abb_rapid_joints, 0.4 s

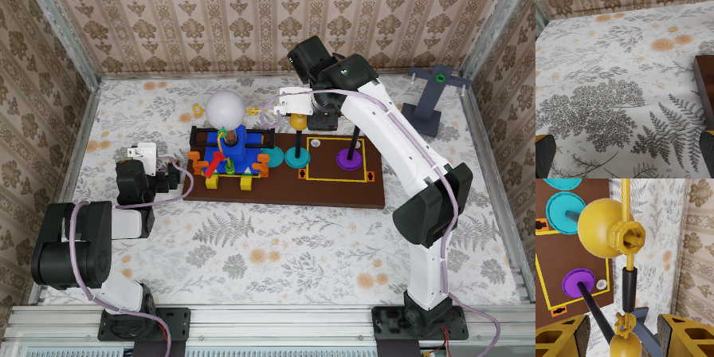R joints 34 113 124 -76 18 -57, 404 -96 255, 50 -3 -86, 86 -5 50, 43. L joints 2 90 22 43 -3 5, 385 327 76, 90 9 -43, 5 -99 -10, 93. Camera -171 2 959, 50 3 -87, 0 -100 -3
T_ROB_R: MoveAbsJ [34.1,113.0,123.9,-75.6,17.5,-57.4], vmax, fine, tool0;
T_ROB_R: g_MoveTo 43.4;
T_ROB_L: MoveAbsJ [2.4,89.7,22.0,42.6,-3.3,5.3], vmax, fine, tool0;
T_ROB_L: g_MoveTo 93.0;

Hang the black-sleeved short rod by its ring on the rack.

T_ROB_R: MoveAbsJ [33.9,112.8,118.1,-67.2,20.2,-57.0], vmax, fine, tool0;
T_ROB_R: g_MoveTo 27.7;
